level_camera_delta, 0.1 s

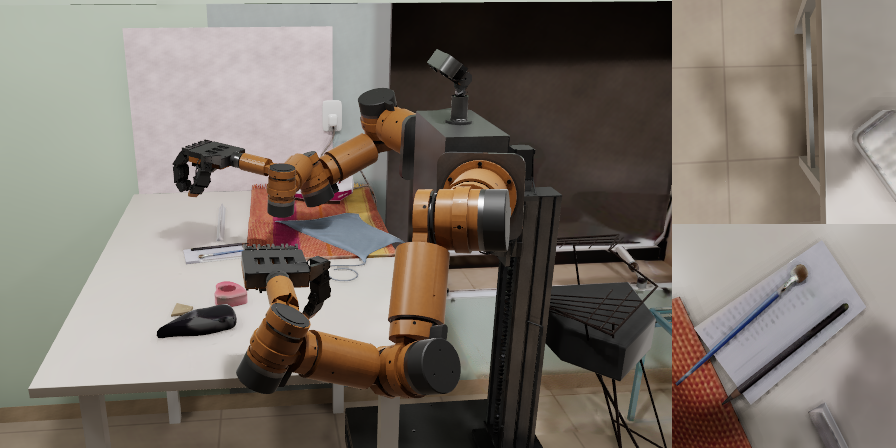R -435 621 1994, -30 95 -11, 46 5 -88, 52, tips -96 -74 149, -104 -125 152, -80 -144 151, -38 -90 41, -19 -109 34. L -90 676 1353, 16 97 16, -72 0 69, 107, tips -93 61 159, -144 173 147, -121 195 144, -37 91 42, -19 109 34. Camera 820, 0 34 94, 100 0 0

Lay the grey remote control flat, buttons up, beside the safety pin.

R500500500500500500499i500500500m500500500r500500500l500500500 L498497499499500502499i499501500m500500500r500500500l500500500
